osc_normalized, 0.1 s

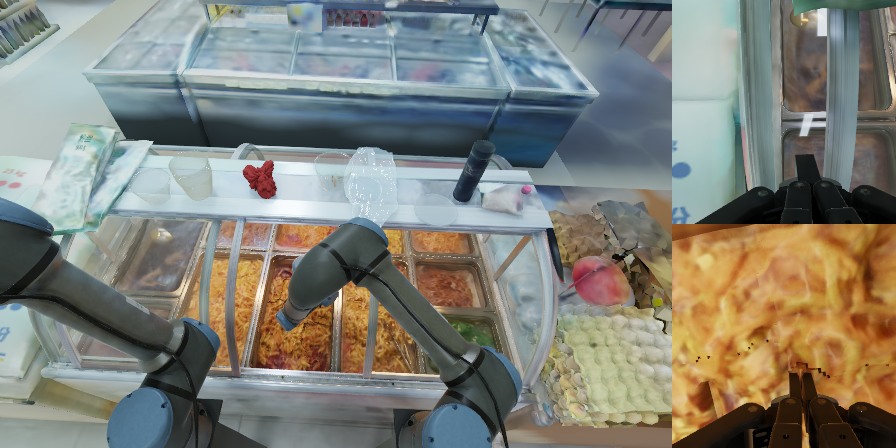R 521 64 114, 0 0 -100, -99 15 0, 3. L 375 870 562, 45 0 -89, 0 -100 0, 1. Camera -66 -61 1406, 62 1 -78, 4 -100 2

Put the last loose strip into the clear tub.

[0.000, 0.000, 0.000, 0.000, 0.000, 0.000, 0.91, 0.000, 0.000, 0.000, 0.000, 0.000, 0.000, 1.00]
